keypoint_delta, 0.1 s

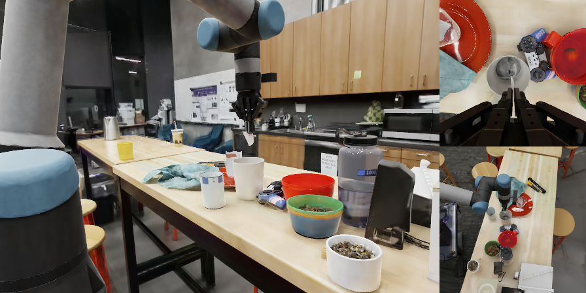R 86 69 799, 0 100 0, 66 0 -75, 3. Camera 291, -1 15 99, 100 5 0

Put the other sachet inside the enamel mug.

R477499492504500497498500504
